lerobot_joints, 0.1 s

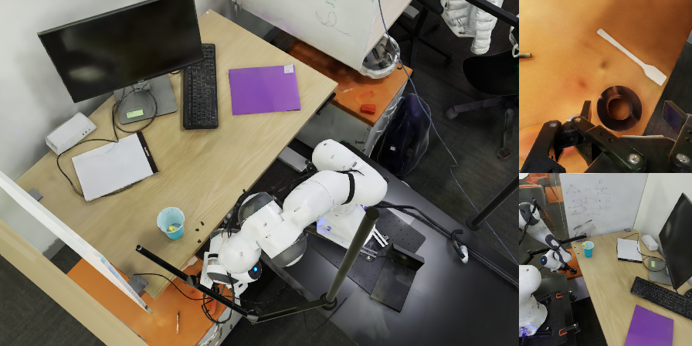R joints 88 64 -18 -111 -137 160 -1, 255 446 -173, 54 27 -80, 58 -81 12, 88. Camera -263 709 1733, 31 -34 -89, -75 -66 0
{"j1.pos": 87.7, "j2.pos": 64.2, "j3.pos": -18.0, "j4.pos": -110.8, "j5.pos": -136.7, "j6.pos": 159.7, "j7.pos": -0.6, "grip.pos": 100}

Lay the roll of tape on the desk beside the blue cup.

{"j1.pos": 85.5, "j2.pos": 66.5, "j3.pos": -15.9, "j4.pos": -108.8, "j5.pos": -135.9, "j6.pos": 157.8, "j7.pos": 4.0, "grip.pos": 100}
